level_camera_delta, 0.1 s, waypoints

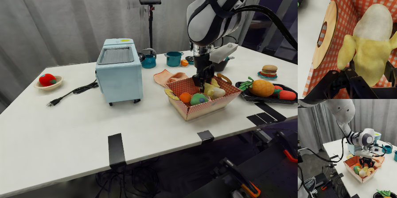R 257 331 480, 26 95 -16, -77 10 -64, 48. Camera 393, -2 63 78, 100 4 0

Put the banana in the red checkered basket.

R501503507501502499524
